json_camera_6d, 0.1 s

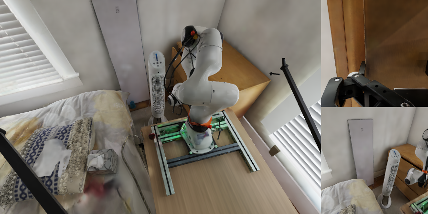R 376 -99 1241, 91 -16 39, -21 63 74, 89. Camera 958, 0 -58 -81
{"arm": {"position": [0.376, -0.099, 1.241], "rotation": [0.368, 0.757, -0.540, -0.212, 0.633, 0.744], "gripper": 0.089}}

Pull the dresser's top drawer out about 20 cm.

{"arm": {"position": [0.333, -0.080, 1.235], "rotation": [0.374, 0.752, -0.543, -0.219, 0.641, 0.736], "gripper": 0.089}}
